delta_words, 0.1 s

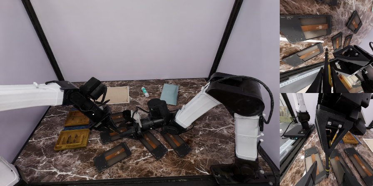R -85 512 371, -96 27 -7, -9 -6 99, 47. L -122 492 366, 54 84 -5, 79 -49 36, 15. Camera 622, -1 63 78, 100 1 0

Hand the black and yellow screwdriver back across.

R left 12 down 11 away 3 cw 1 close 1 L close 15
